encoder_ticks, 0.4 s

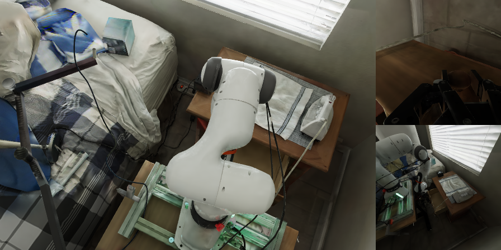R joints 9 81 5 -124 -117 126 135, 213 -57 90, 18 -63 -75, 1 77 -64, 38. Camera -202 -3 1433, 41 17 -89, 40 -92 1
2153,2967,2102,633,719,3486,3588,38

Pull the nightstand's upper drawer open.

2143,2974,2111,627,743,3494,3586,6
